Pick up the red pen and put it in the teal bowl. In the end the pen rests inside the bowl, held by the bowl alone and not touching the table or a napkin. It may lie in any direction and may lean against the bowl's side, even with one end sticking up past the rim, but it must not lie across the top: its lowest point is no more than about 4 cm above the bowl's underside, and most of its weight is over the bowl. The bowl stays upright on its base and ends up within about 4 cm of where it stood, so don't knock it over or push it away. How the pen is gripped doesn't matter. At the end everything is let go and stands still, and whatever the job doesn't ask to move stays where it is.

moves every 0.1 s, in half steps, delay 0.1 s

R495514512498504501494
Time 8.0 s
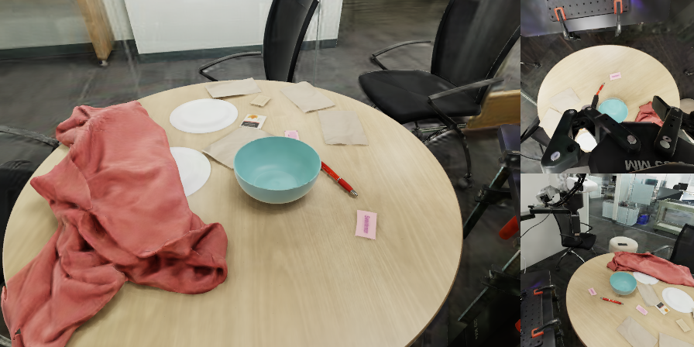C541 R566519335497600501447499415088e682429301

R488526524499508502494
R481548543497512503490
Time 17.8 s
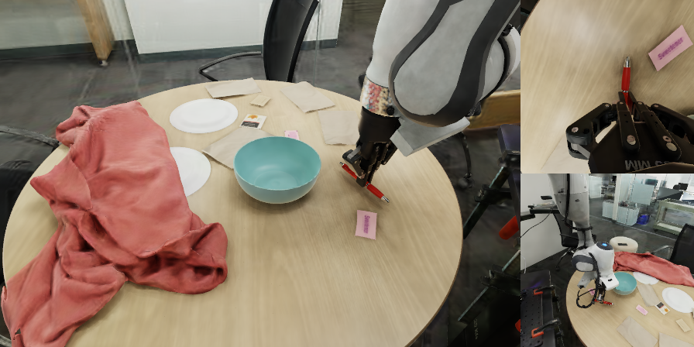C541 R551607366501600502413502451011e594445328

R407370490494500500490
R390380493494500500490
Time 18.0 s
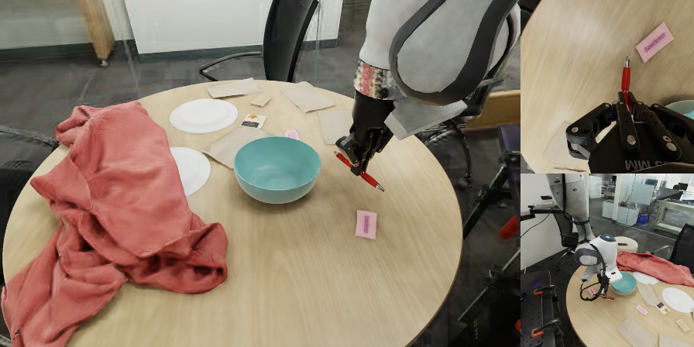C541 R546599366500600502413501450011e598441325

R389410497494500500490
R397436503
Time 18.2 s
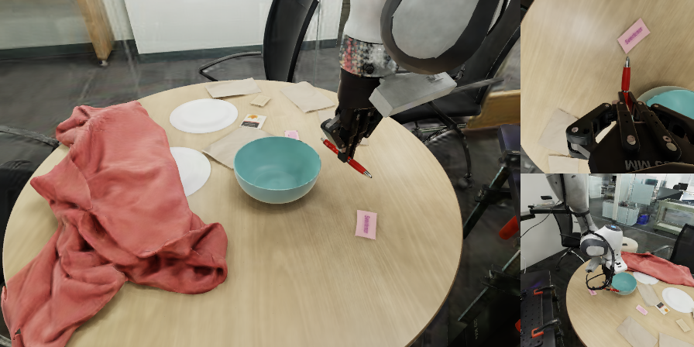C541 R537591365499600501413500450011e601439322

R404456507
R434474509
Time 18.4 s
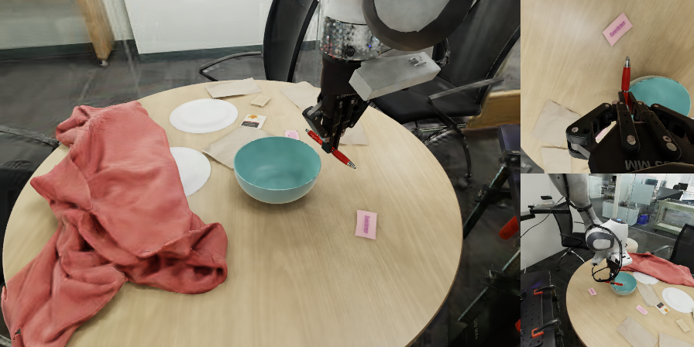C541 R530586365498600500413498450011e601438322

R433490511
R433502511500502494490
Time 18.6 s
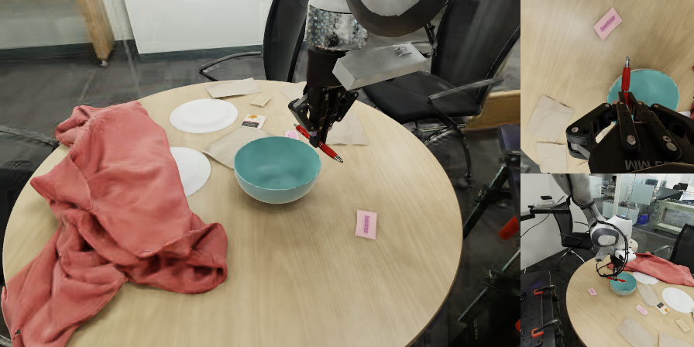C541 R524583365498600500413498450011e600439322

R431504512500500494490
R442506509
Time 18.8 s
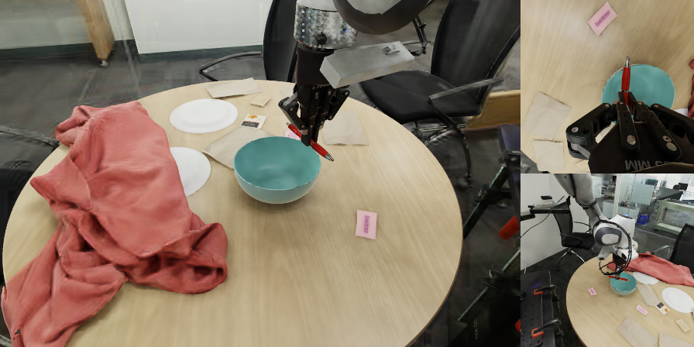C541 R520583366498600500413498451011e598440322

R448510507
R456512505
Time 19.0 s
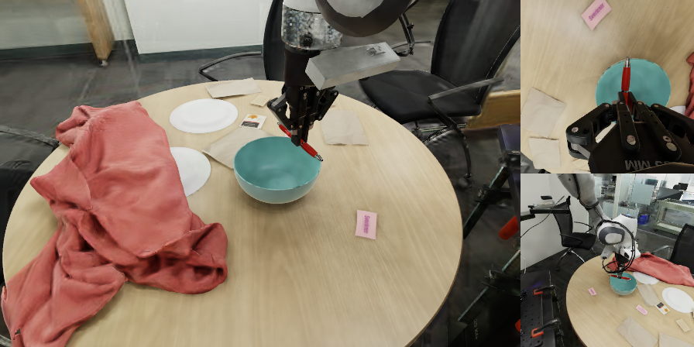C541 R516584367498600501413499450011e596443321

R459514504
R465512500
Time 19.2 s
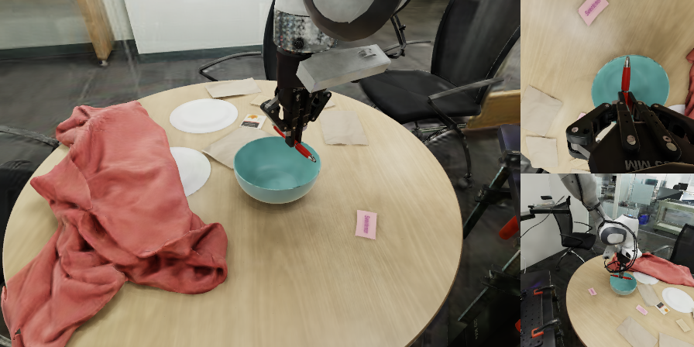C541 R514585367499600501413499450011e594444321

R468510499
R475506499495502497490
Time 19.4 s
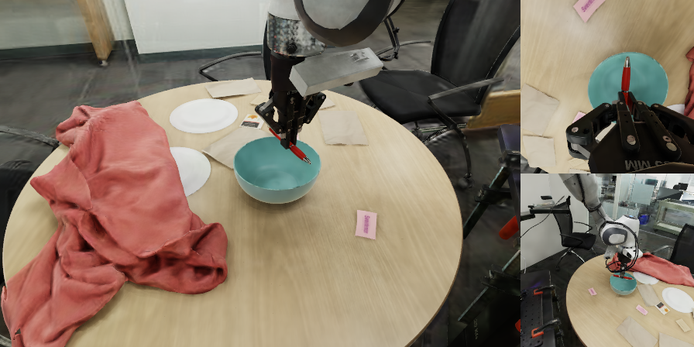C541 R512586367499600502413500450011e592446321

R477506500495502497490
R479508500495502497490
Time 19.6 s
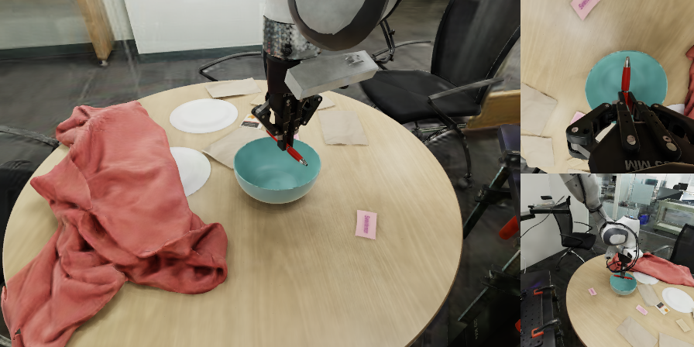C541 R511587367499600502413500450011e591447321

R479510498495502497490
R480510497493500498490
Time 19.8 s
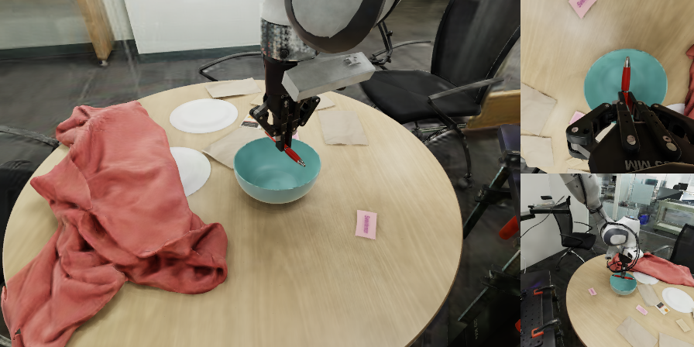C541 R510587368499600502413500450011e590448321

R485506498493500498490
R487502498493502498490
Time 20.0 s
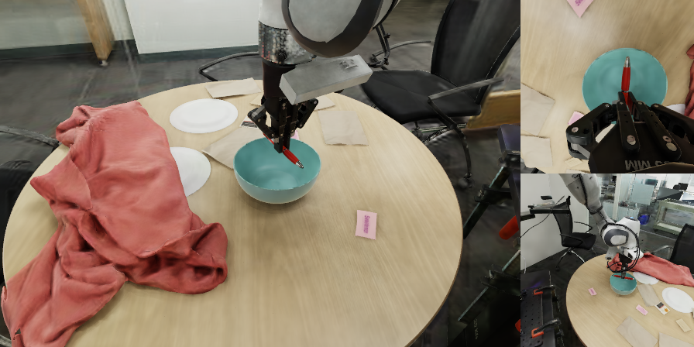C541 R509588367499600502413501450011e590449321

R489498499493502498490
R489496497493502498490
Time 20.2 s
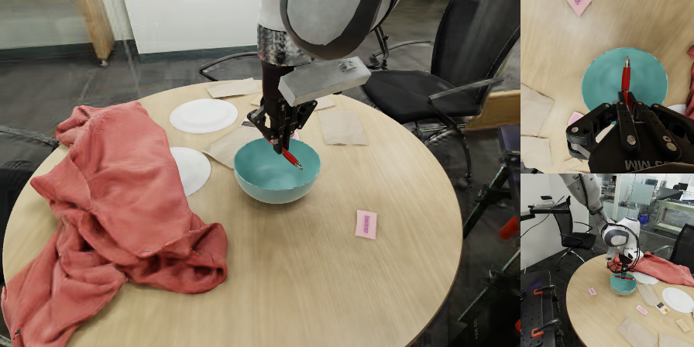C541 R509589368500600503413501450011e589449321

R491496496493502498490
R491498498494502500490
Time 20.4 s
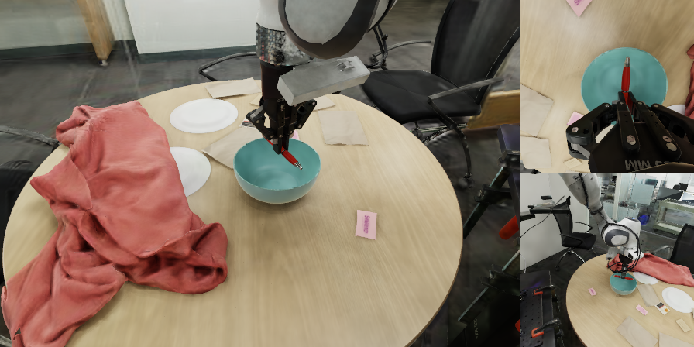C541 R509589367500600502413501450011e589449321

R494500500
hold
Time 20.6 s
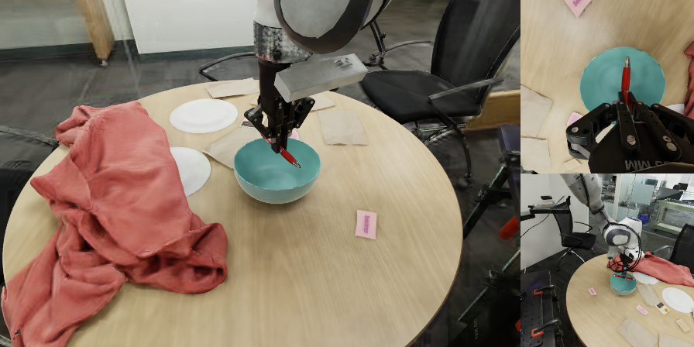C541 R508588367500600500413500451011e589449322

hold
hold
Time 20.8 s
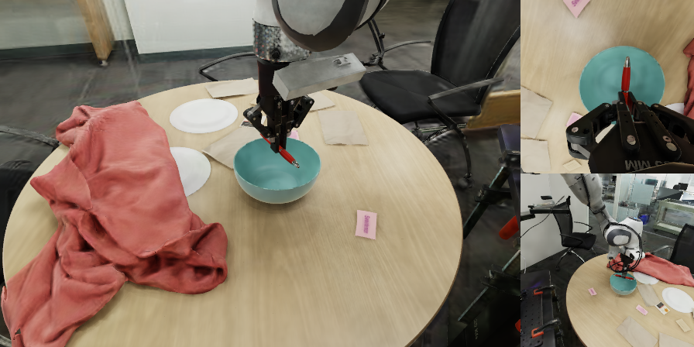C541 R508588368500600499413500451011e589450323

hold
hold
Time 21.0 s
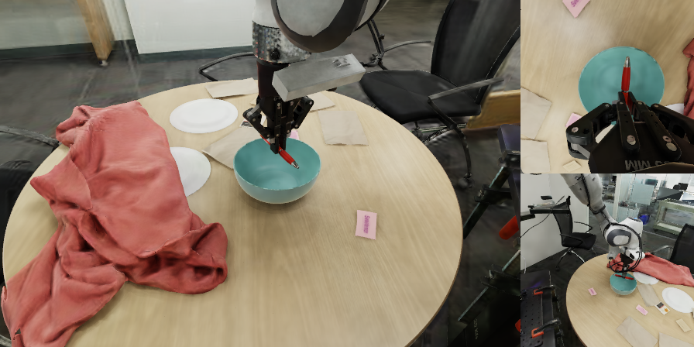C541 R508589367500600499413500451011e589450323

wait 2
R502512501
R502526501
R503546503
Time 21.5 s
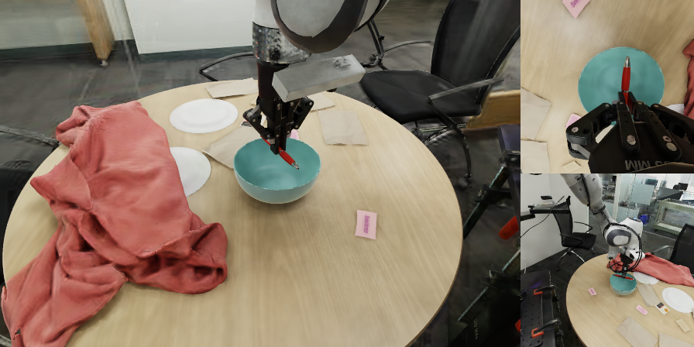C541 R508589367500600499413500451011e589450323

R499558504
R496554507
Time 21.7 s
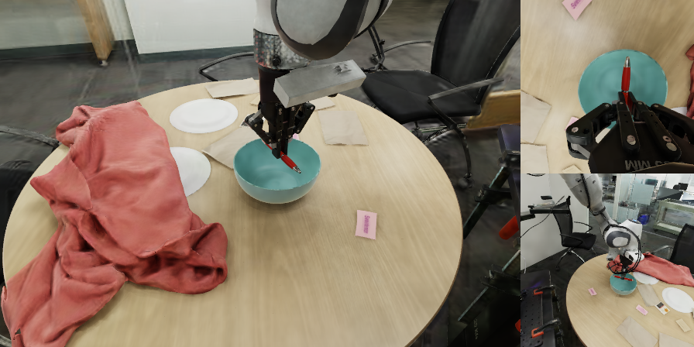C541 R509592367501600498413500451011e588451323

R493550510
R491542511
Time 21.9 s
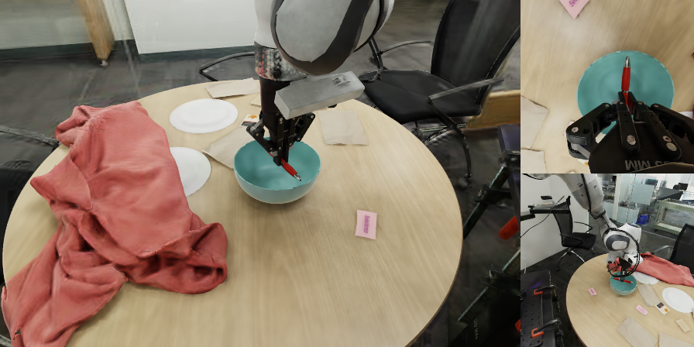C541 R509596367502600498413501451011e586454324

R490534509
R490526509
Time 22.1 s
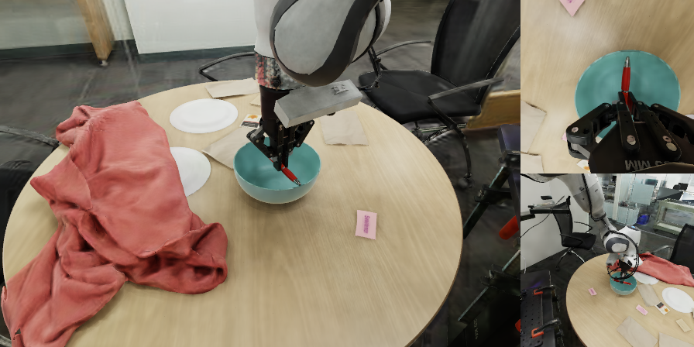C541 R509599367502600498413501451011e585455324

R492522507
R492520507
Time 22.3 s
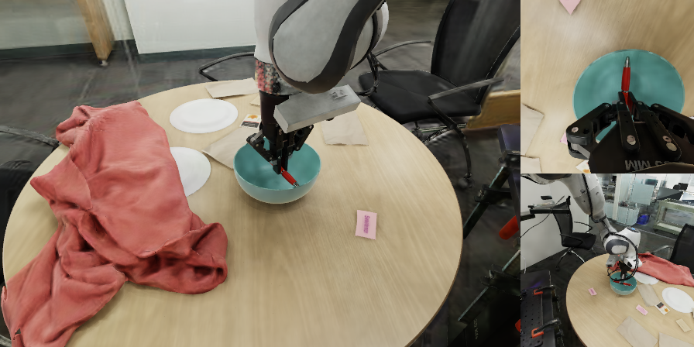C541 R509601367502600498413501451011e584457324

R493520506
R493516506
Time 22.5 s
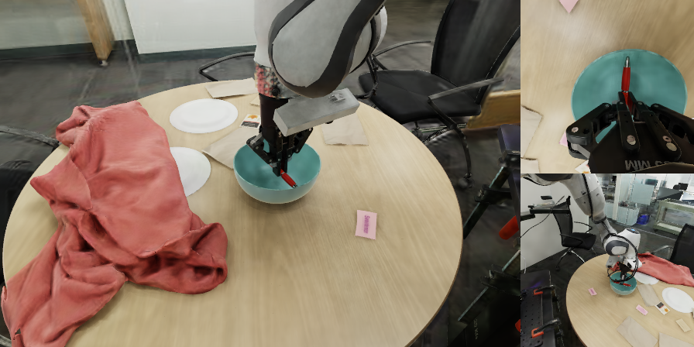C541 R509602367502600498413501451011e583458325

R493516506
R492514507
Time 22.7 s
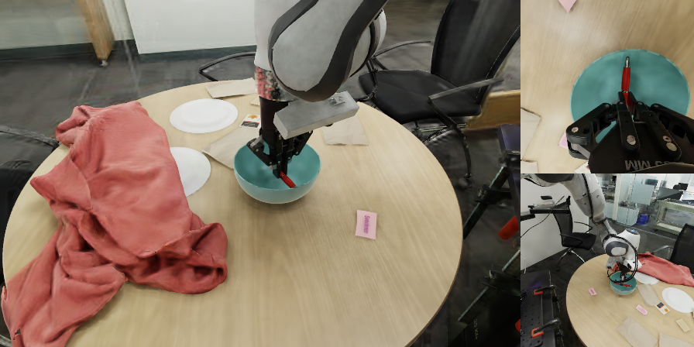C541 R509604367502600498413501451011e583458325

R492510507
R494506508
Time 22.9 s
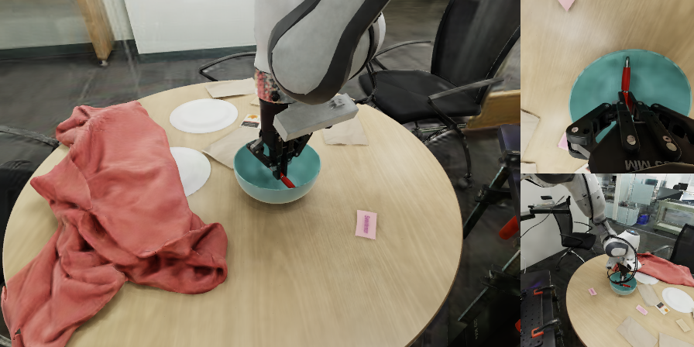C541 R509604367502600498413501451011e582459325

R494504508
R493502506
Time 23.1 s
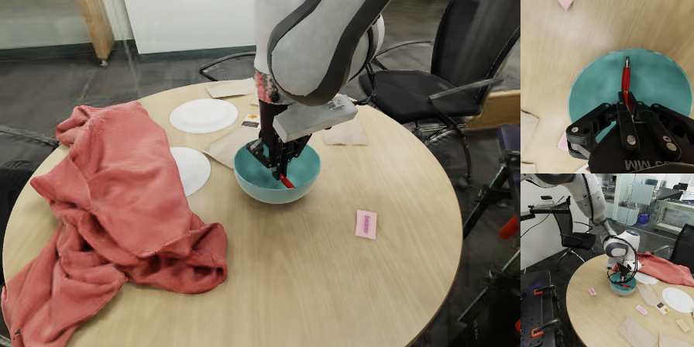C541 R509605367502600498413501451011e582459325

R495502506
hold
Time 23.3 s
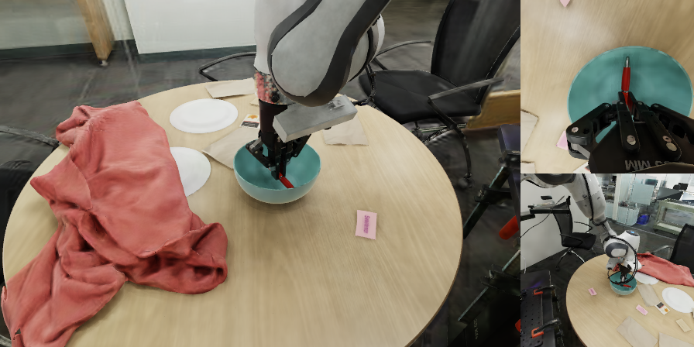C541 R508605368501600499413500451011e582459325

hold
hold
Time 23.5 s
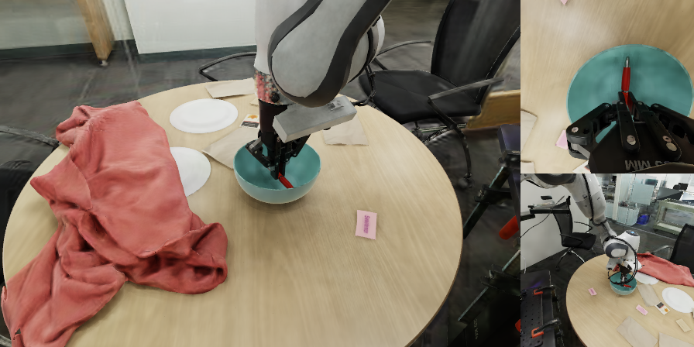C541 R508605368500600499413500451011e582460325

R501500498500500500524
R501500498499500498524
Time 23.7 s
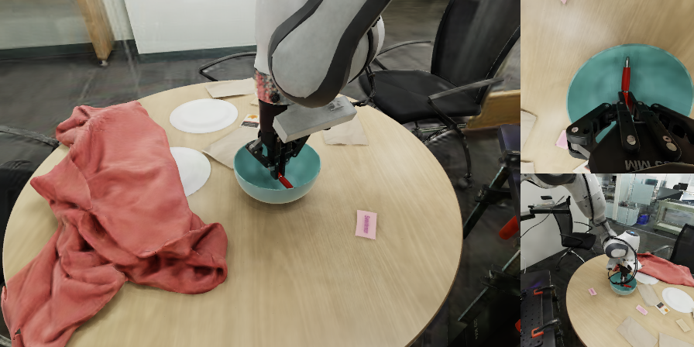C541 R508605368500600499413500451011e582460325

R502500499499500498524
R502500499499500498515
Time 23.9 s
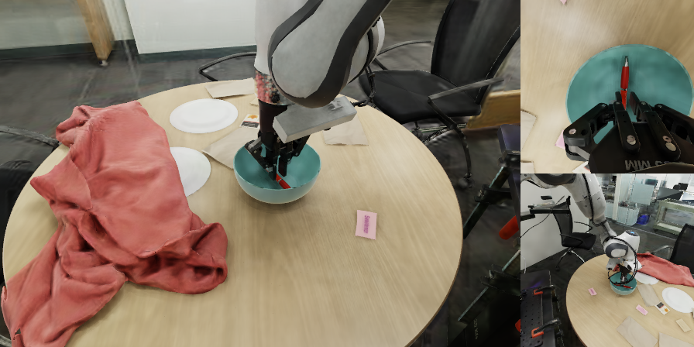C541 R508605368500600499413500451024e582460325

R502500499499500498506
hold
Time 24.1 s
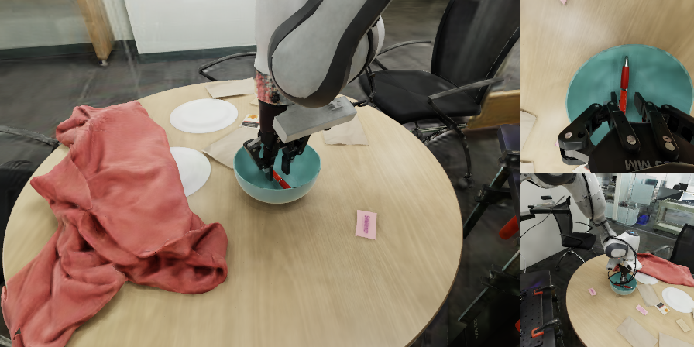C541 R508605368500600499413500451035e582460325

hold
hold
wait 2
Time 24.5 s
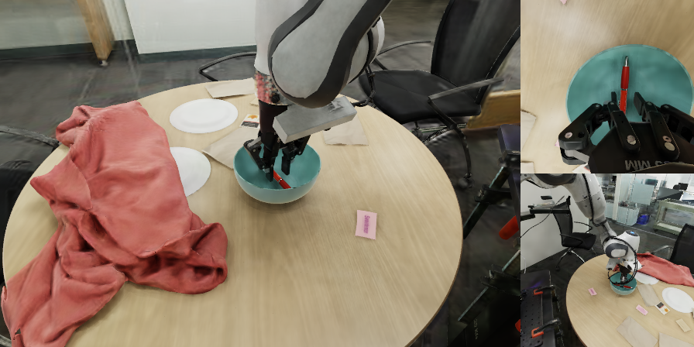C541 R508605368500600499413500451034e582460325

hold
hold
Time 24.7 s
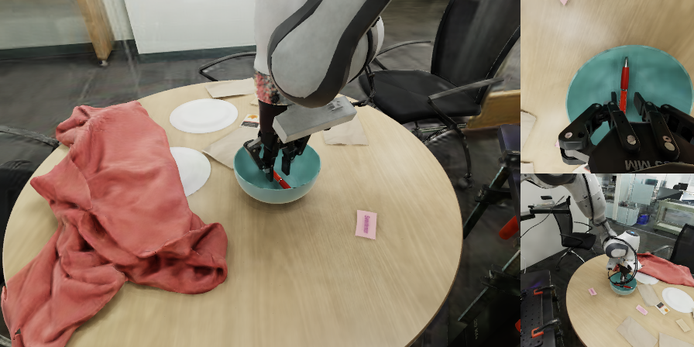C541 R508605368500600499413500451034e582460325

R501486502502500499512
R501474502502500499512
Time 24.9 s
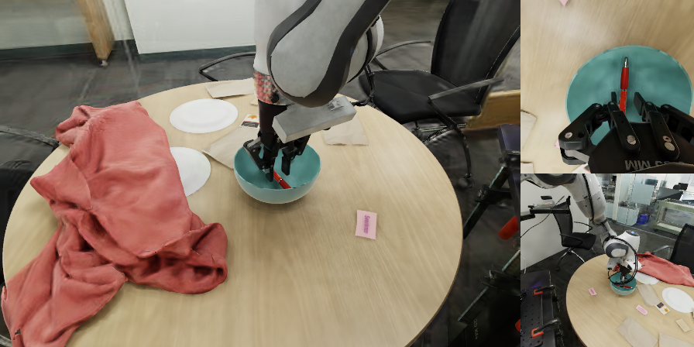C541 R508605368500600499413500451035e582460325

R502448501502500499522
R504424501502500499513
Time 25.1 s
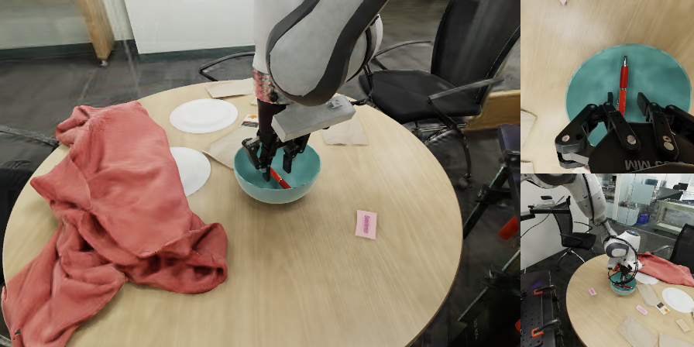C541 R507604368500600499413500451046e582459325

R508396498502500499523
R510378493502500499516
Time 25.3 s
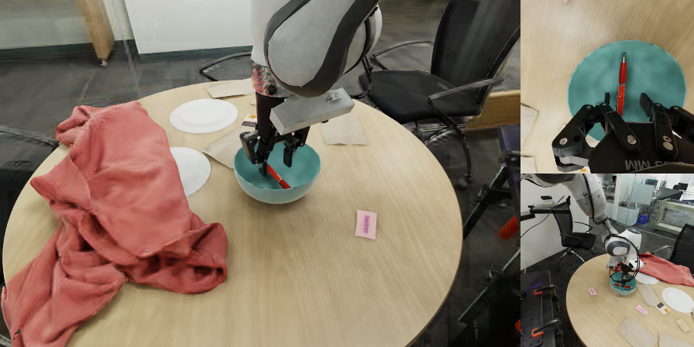C541 R506601369500600499413500450056e583458325

R516380489502502499524
R521390487501502498519
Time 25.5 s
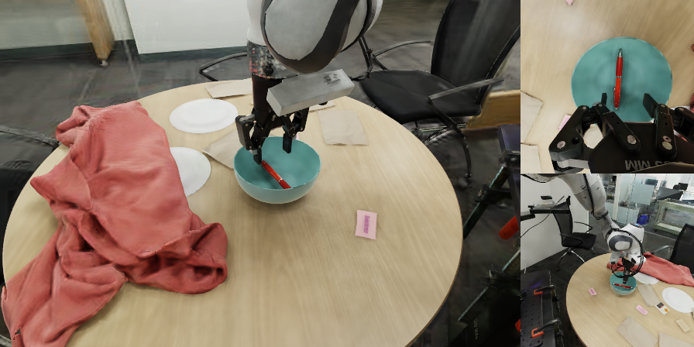C541 R505593370500600499414499449068e586454325

R527416486501504498516
R529436485501504498508
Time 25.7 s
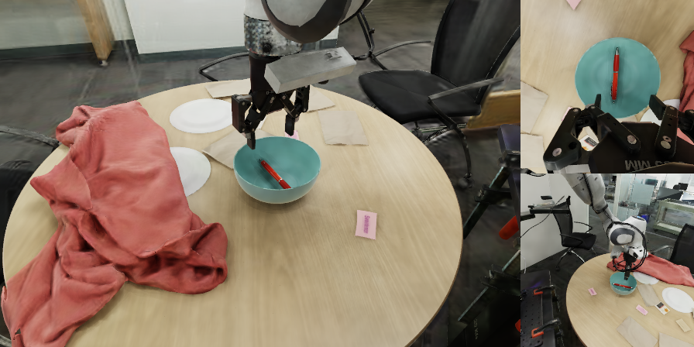C541 R504585370500600499414499449082e589450324

R530462487501504498506
R528478488
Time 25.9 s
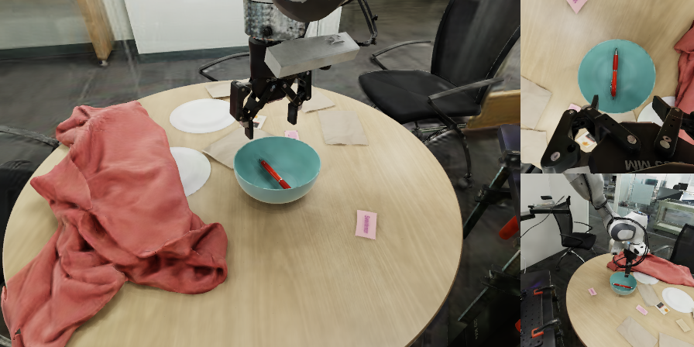C541 R505581369500600498414499449088e591448324

R526486488
R524490489
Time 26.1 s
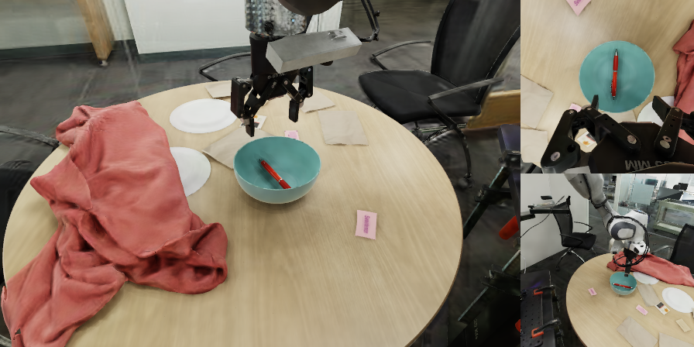C541 R505580369500600498414499449088e591447324

R522488489
R518488491
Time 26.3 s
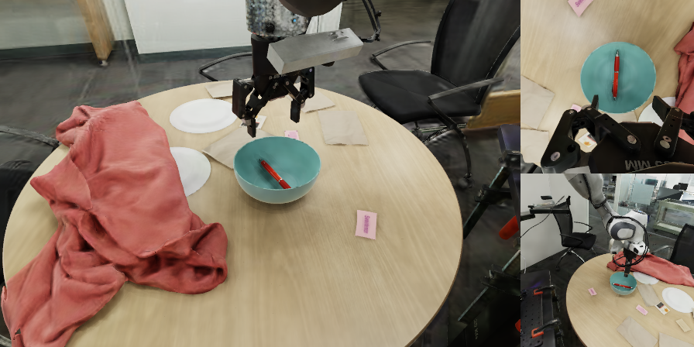C541 R506580369501600499414500450088e592447323

R512488492
R508492498
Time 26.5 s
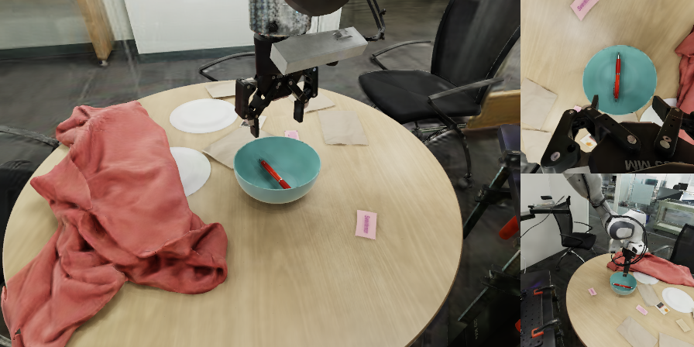C541 R507580368501600499413501450088e593446323

R502496501
R499500502
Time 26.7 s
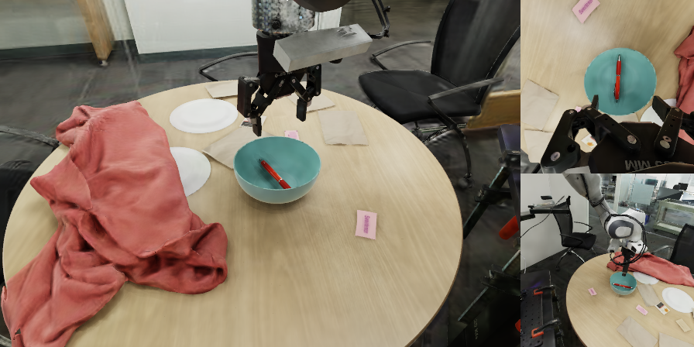C541 R508579367501600499413501451088e594445322

R495504504
R493504504
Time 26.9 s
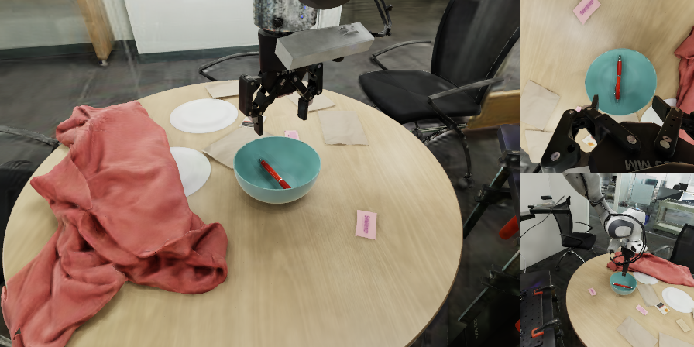C541 R509578367501600499413501451088e594444322

R493504504
R495506504
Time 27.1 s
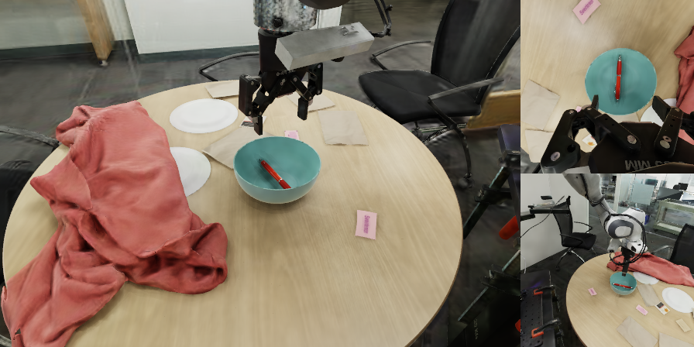C541 R509578368501600499413500451088e594444322

R494506502
R496506501
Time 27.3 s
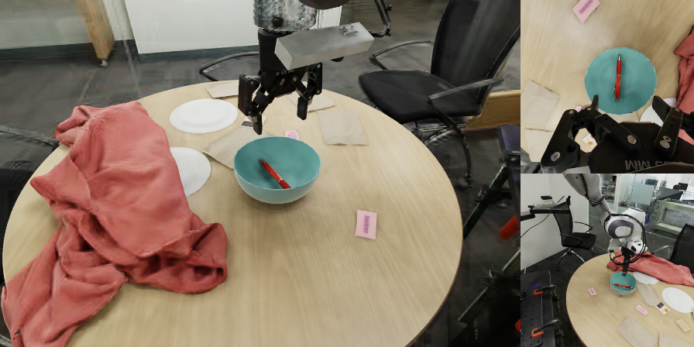C541 R508578368501600499413500451088e594444322

R496506501
R496506501
R496506501
R496504501
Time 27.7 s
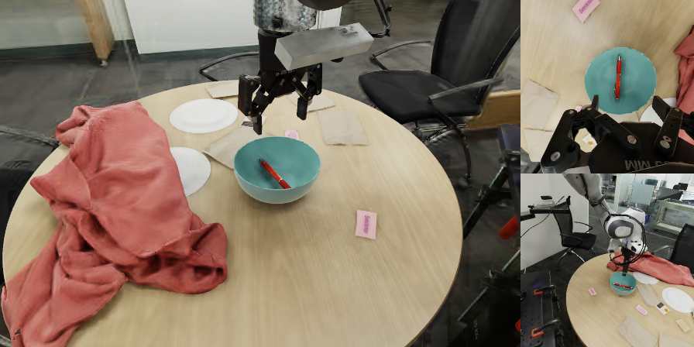C541 R508578368501600499413500451088e594444322

R496502501
R496500499
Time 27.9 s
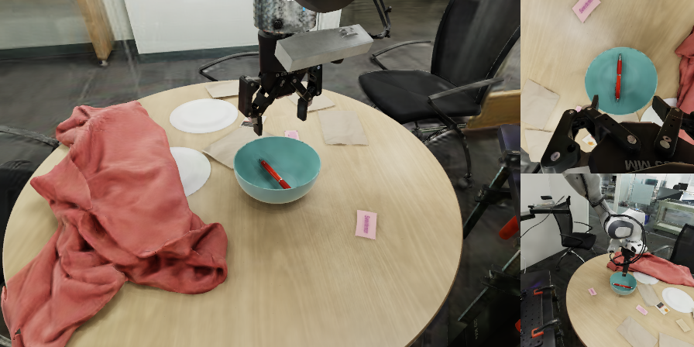C541 R509579368501600499413500451088e594445322

R496500499
R496498499
R496498501
R496500501
hold
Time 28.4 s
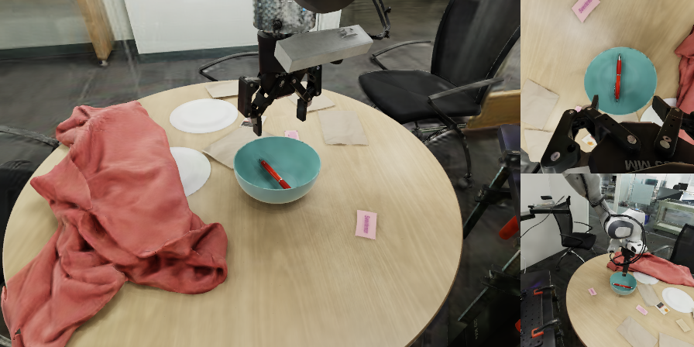C541 R508579368501600500413500451088e594445322

hold
hold
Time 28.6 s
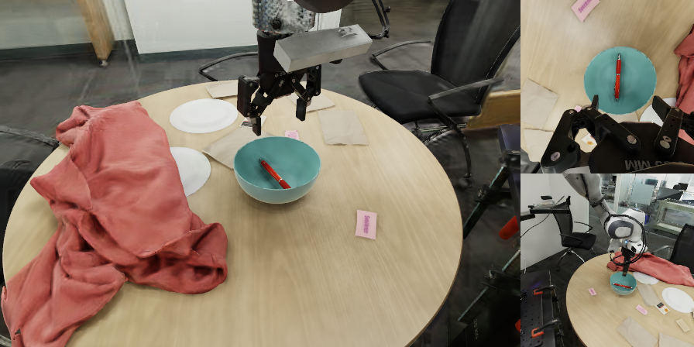C541 R508579368501600500413500451088e594445322

hold
hold
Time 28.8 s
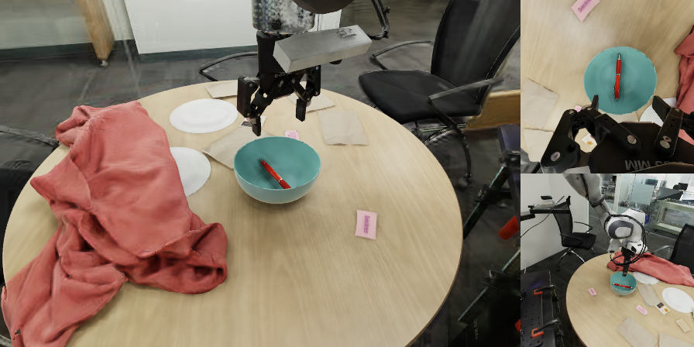C541 R508579368501600500413500451088e593445322

hold
hold
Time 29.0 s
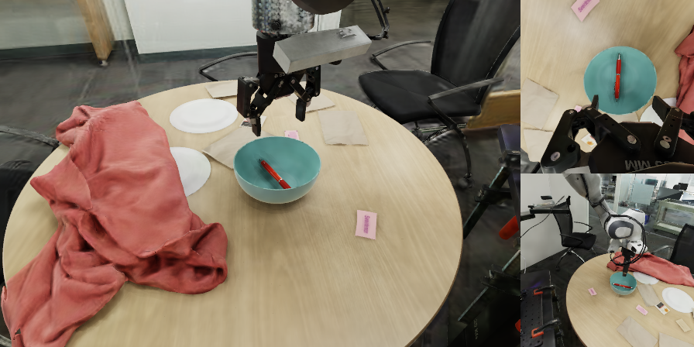C541 R508579368501600500413500451088e593445322

hold
hold
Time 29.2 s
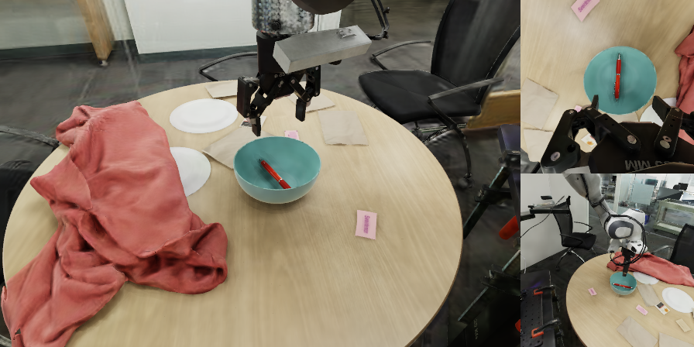C541 R508579368501600500413500451088e593445322

hold
hold
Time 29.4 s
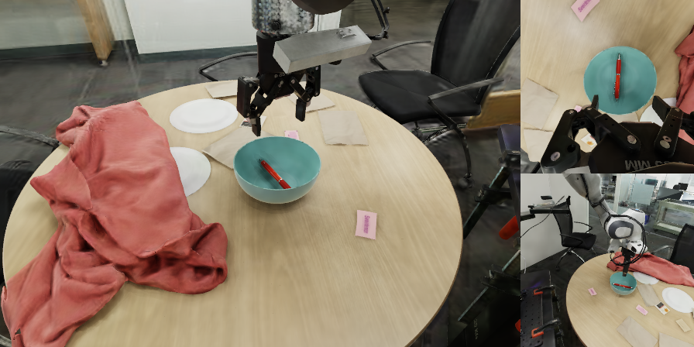C541 R508579368501600500413500451088e593445322

hold
hold
